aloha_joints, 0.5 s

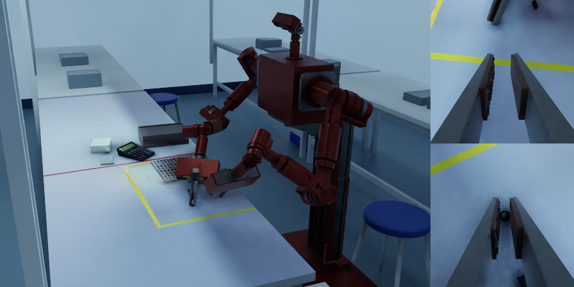R joints 146 -107 -133 -48 41 56 -18, 472 131 17, 37 61 -70, 86 -52 0, 9. L joints -115 -64 100 -107 -73 98 47, 431 296 117, 10 -70 -71, -99 -14 0, 15. Camera 944 1676 839, -32 -88 -34, -94 34 0
[-2.012, -1.122, 1.745, -1.862, -1.275, 1.703, 0.828, 0.16, 2.556, -1.867, -2.329, -0.832, 0.708, 0.983, -0.312, 0.10]

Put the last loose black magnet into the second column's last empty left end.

[-2.012, -1.122, 1.745, -1.862, -1.275, 1.703, 0.828, 0.16, 2.575, -1.866, -2.318, -0.888, 0.693, 1.044, -0.271, 0.01]
